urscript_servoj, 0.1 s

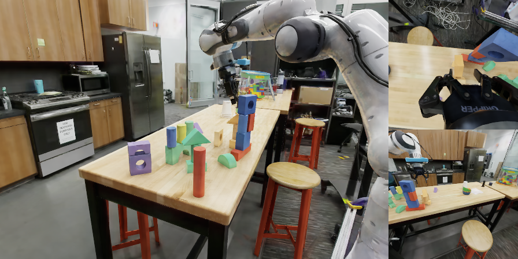R joints -17 35 -11 -62 -8 83 -46, 581 -324 221, -32 -12 -94, -33 94 -1, 67. Camera 88 582 399, 60 -74 -30, -77 -63 1
servoj([-0.2956, 0.6054, -0.1840, -1.0769, -0.1347, 1.4539, -0.7996])
rq_move(61)

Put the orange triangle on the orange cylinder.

servoj([-0.3008, 0.6360, -0.1836, -1.0329, -0.1277, 1.4358, -0.8038])
rq_move(63)
